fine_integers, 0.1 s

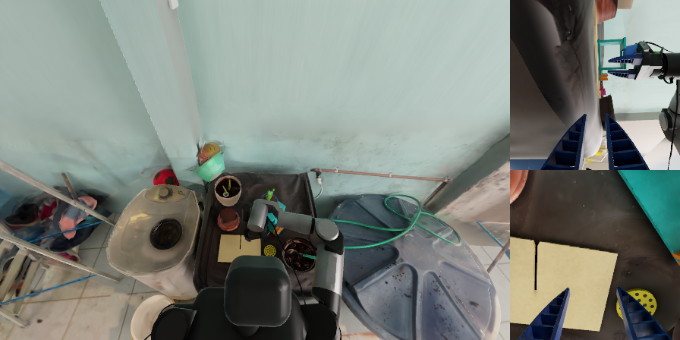R 369 -27 50, 7 3 -100, 19 -98 -1, 53. L 102 131 3, 90 -44 -1, -1 -3 100, 21. Camera -51 -15 1063, 67 0 -75, 2 -100 1
36895,-2740,4965,-31057,-2967,-1144,5336,10246,13126,314,14142,8482,8858,2054

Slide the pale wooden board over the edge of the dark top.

38758,206,4661,-31089,-2003,-691,5462,10245,13126,313,14152,8486,8859,1970
